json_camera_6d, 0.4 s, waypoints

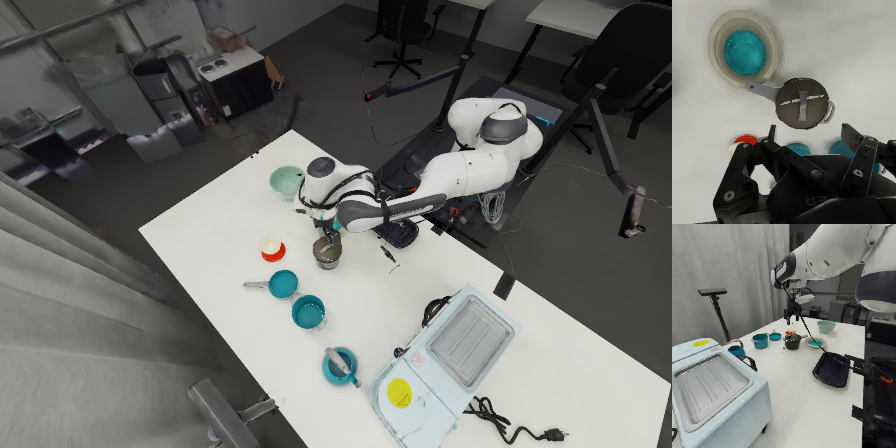R -38 42 917, -1 52 85, 59 69 -42, 88. Camera 990, -1 -53 -85
{"arm": {"position": [-0.038, 0.042, 0.917], "rotation": [0.806, -0.502, 0.313, 0.591, 0.690, -0.417], "gripper": 0.088}}

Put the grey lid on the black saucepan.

{"arm": {"position": [-0.033, 0.037, 0.909], "rotation": [0.810, -0.497, 0.310, 0.586, 0.687, -0.429], "gripper": 0.087}}
